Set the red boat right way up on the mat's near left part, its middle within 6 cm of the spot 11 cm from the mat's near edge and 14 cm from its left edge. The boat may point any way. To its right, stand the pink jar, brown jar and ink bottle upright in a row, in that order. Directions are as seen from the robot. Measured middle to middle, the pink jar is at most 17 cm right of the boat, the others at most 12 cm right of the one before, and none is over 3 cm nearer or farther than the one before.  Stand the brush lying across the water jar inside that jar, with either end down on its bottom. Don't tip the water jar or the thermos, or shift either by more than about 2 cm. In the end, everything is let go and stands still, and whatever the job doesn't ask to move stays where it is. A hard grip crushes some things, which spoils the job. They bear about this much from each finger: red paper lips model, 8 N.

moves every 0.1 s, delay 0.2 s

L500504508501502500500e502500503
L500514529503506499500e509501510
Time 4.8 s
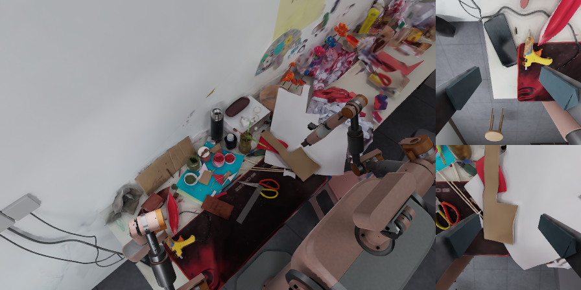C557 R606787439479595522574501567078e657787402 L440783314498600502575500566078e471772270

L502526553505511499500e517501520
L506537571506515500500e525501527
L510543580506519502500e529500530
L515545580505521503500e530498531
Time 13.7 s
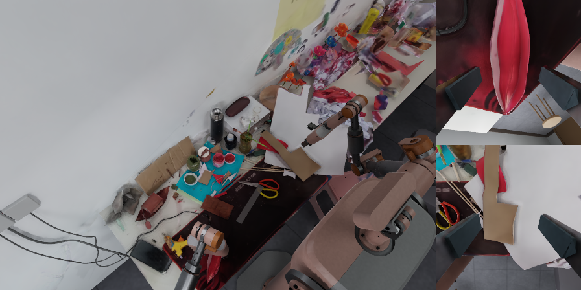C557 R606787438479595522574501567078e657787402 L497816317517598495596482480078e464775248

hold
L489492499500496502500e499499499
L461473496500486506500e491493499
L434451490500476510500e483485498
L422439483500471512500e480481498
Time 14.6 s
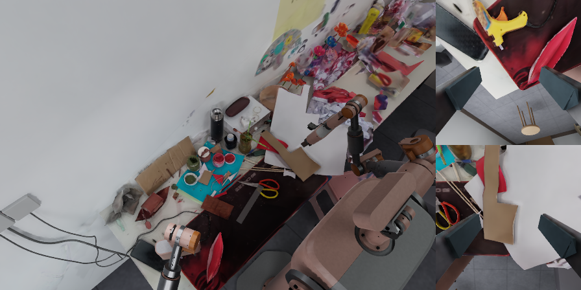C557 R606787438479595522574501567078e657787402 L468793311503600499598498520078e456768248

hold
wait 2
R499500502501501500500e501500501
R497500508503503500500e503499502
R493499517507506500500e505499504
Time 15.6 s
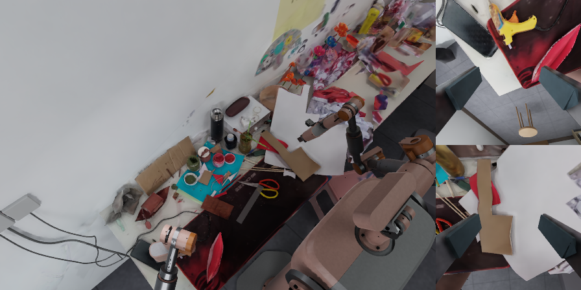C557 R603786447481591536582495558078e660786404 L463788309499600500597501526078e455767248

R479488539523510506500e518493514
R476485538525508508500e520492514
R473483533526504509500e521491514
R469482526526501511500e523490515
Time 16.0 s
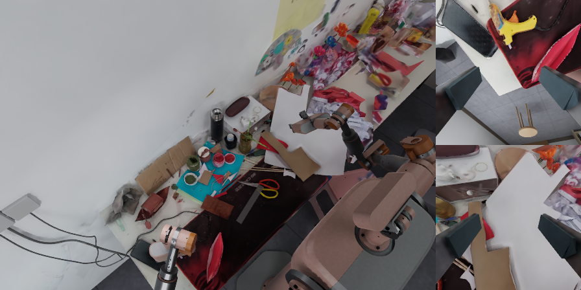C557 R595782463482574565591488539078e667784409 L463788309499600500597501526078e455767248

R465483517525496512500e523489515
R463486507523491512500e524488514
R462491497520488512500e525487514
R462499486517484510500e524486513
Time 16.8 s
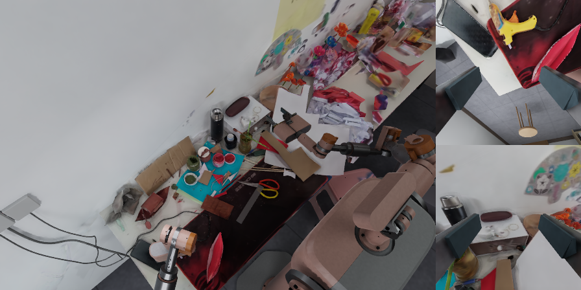C557 R567772468449517584585498552078e685775419 L463788309499600500597501526078e455767248

R486531460501480501500e518487507
R492531464500483500500e515489506
R496528470499487499500e511491504
R499522477499490498500e509494503
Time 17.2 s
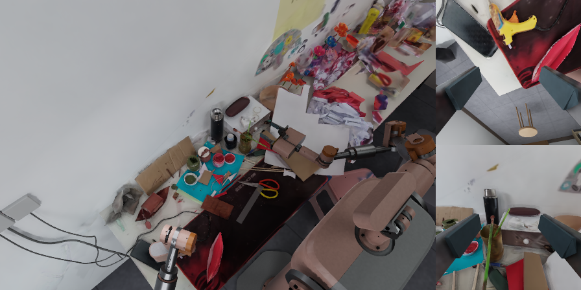C557 R557784450423508564564500577078e693770422 L463788309499600500597501526078e455767248

R501513487499494498500e506496502
R501505495e503498501
hold
hold
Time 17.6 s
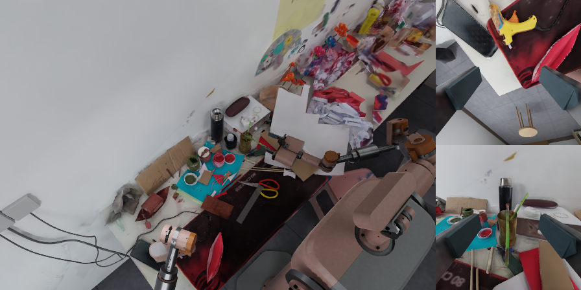C557 R556791441416511554554500584078e696767423 L463788309499600500597501526078e455767248

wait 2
R496504502500500500492
R491507504500499501492
R490508505501499501484e497514486
R490509504501500500484e498517482
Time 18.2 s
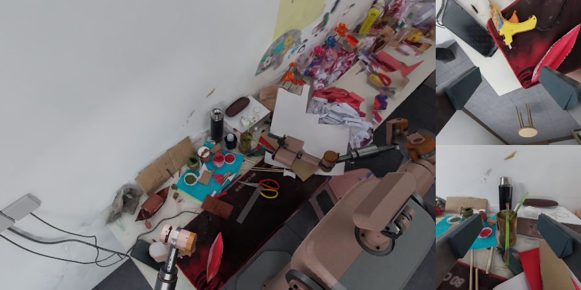C557 R555792442416511553554500584072e696768423 L463788309499600500597501526078e455767248

R492511504499500500484
R492511503499500500484
R495513503500500500484e498514482
R496513501500500500484e501516478
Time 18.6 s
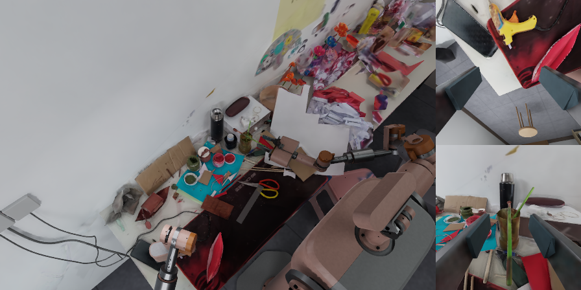C557 R551796444415510553553500585048e694772419 L463788309499600500597501526078e455767248

R499509501499501500484
R500503501500500500484
R500500501500500500484
R500500500500500500486e502505491
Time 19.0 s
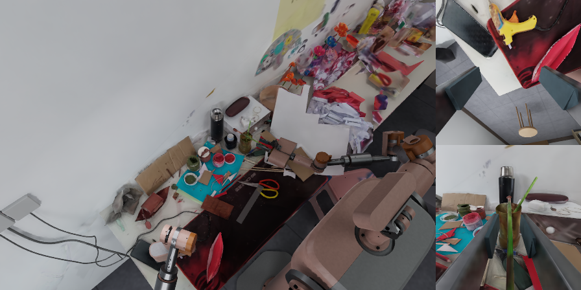C557 R549799444415510553553500585024e693777413 L463788309499600500597501526078e455767248

R500499500500500500489e503506489
R501500500500500500492
R503495499499500498495
R504490496498500496495
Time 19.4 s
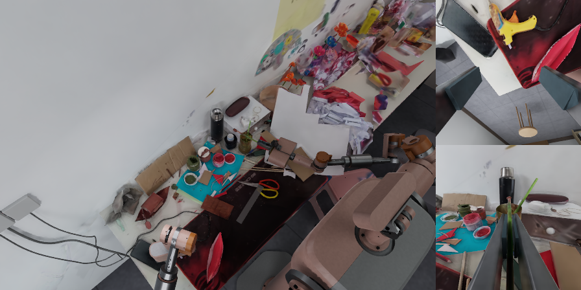C557 R549799444415510552553500585005e694777412 L463788309499600500597501526078e455767248

R505488496497500496495
R505486495497500496495
R505486494497500495495
R504486493496501495495
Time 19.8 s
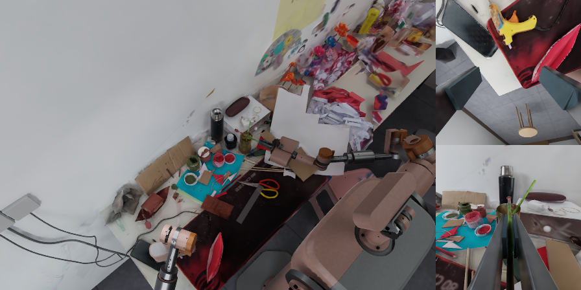C557 R551797444416516553553500585005e695775415 L463788309499600500597501526078e455767248

R501487492496504495495e493505497
R499487490497505495495e486513491
R497488487496506497495
R496489488496507497495
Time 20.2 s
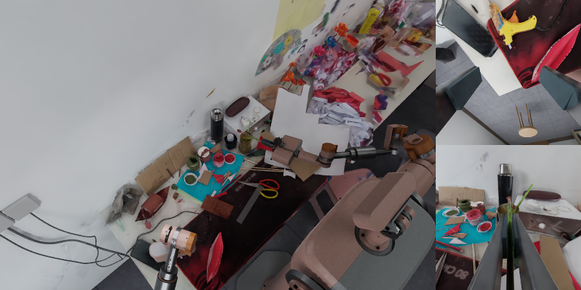C557 R553792441421526555557498582005e693773419 L463788309499600500597501526078e455767248

R495489487496508497495
R495488487496508497495
R494488487496507496495
R494488488495507496495
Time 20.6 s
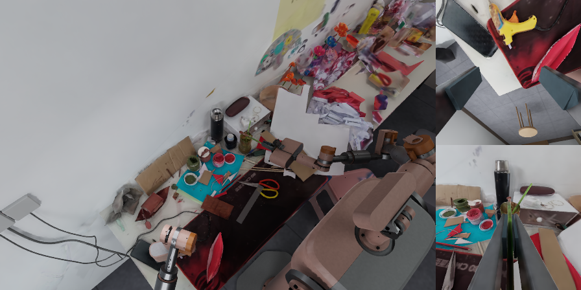C557 R553790436430535562566499575005e683778416 L463788309499600500597501526078e455767248

R494488489494507496495
R494488489494507496495e460513481
R494487490493508495495e457511480
R494487490492508495495
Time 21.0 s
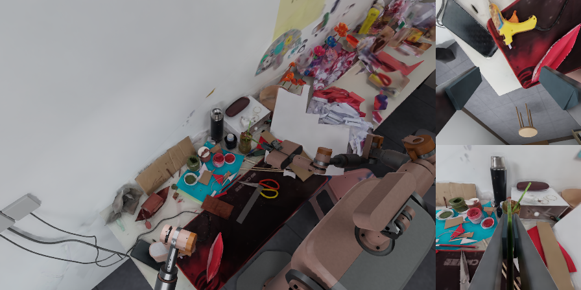C557 R552786432440544567574499567005e667782412 L463788309499600500597501526078e455767248

R493486491491507496495
R493487492491508495495
R492487493490508494495
R491487493489508495495
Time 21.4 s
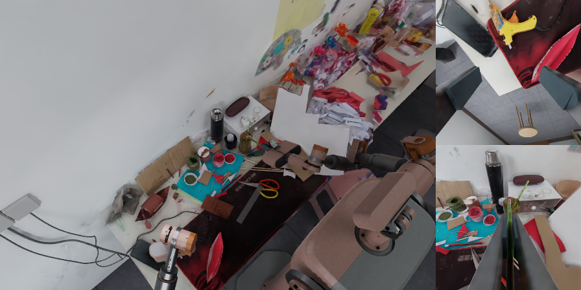C557 R551781428452555568582499558005e649784407 L463788309499600500597501526078e455767248

R494492496493505498495
R496497498
hold
hold
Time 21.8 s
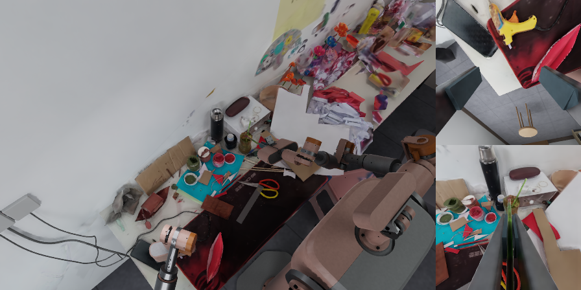C557 R549776426462564566587500550005e634781405 L463788309499600500597501526078e455767248

hold
hold
hold
hold
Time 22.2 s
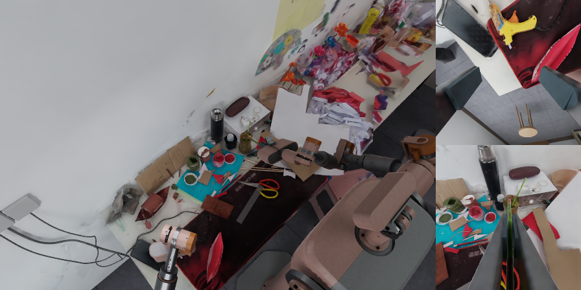C557 R549777426462565566587500550005e634781404 L463788309499600500597501526078e455767248

hold
hold
R495498502495502497495
R491496503490505494495
R488493505488506494495
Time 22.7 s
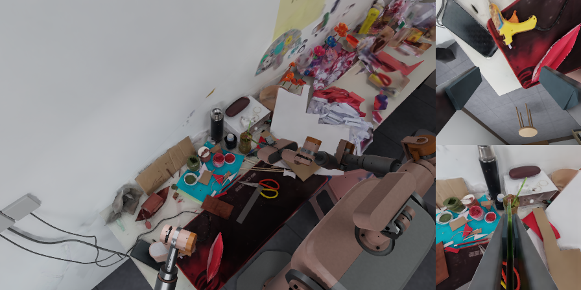C557 R548777426463567565587500549005e632780404 L463788309499600500597501526078e455767248

R487494506488506495495
R488496508488505495495
R489498509488505494495
R491499510488504495495
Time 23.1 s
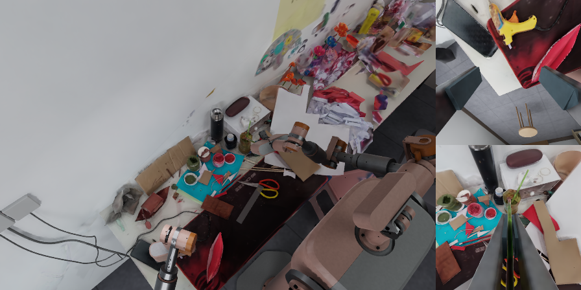C557 R544776429474579555591500542005e620774404 L463788309499600500597501526078e455767248

R492501510488502495495e485481511
R493503512488501496495e490483513
R494503513489500496495
R495504512490500496495
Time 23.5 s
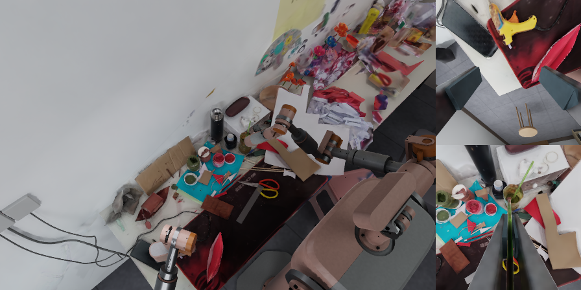C557 R541776432482589542592500539005e612767406 L463788309499600500597501526078e455767248

R495505511491500496495
R495507511492500496495
R495507510492500497495
R495508510492501497495
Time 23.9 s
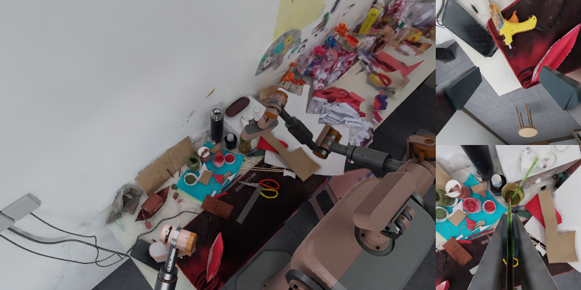C557 R539779438488595529592500539005e609762410 L463788309499600500597501526078e455767248

R495508510492501497495
R496509509493500497495
R496510508493500497495
R496511508493500497495
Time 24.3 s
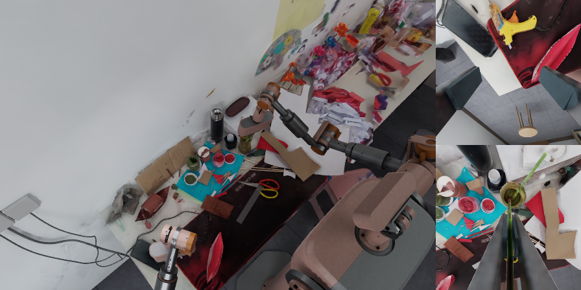C557 R537782442493598518592500538005e607757412 L463788309499600500597501526078e455767248

R497511508494500498495
R497511507494500498495
R497511507494500498495
R498510506496500498495
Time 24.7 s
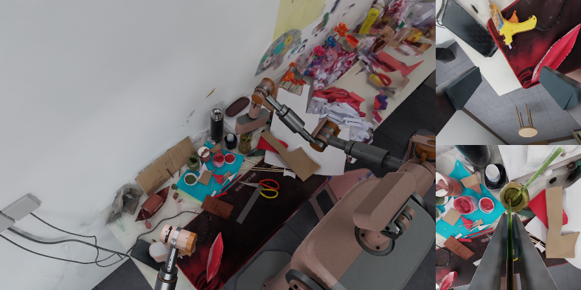C557 R536787445497600509592500539005e605754413 L463788309499600500597501526078e455767248

R498510505497500498495
R498510504497500499495
R499509503497501499495
R500505501498501499540
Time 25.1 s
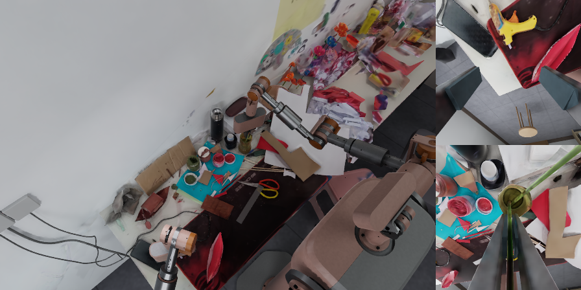C557 R535791447499600503592499539005e604751415 L463788309499600500597501526078e455767248

R499501500500500500540
R499500500500500500540
R500500500500500500534
R499495503500499500522
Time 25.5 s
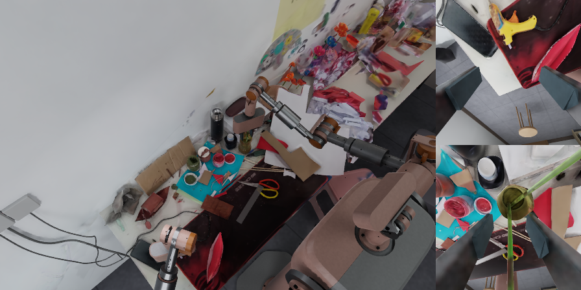C557 R535793448500600501592499538049e603750415 L463788309499600500597501526078e455767248

R497490506500499500505
R497492505
R496492504502496501500
R494490504504493502500
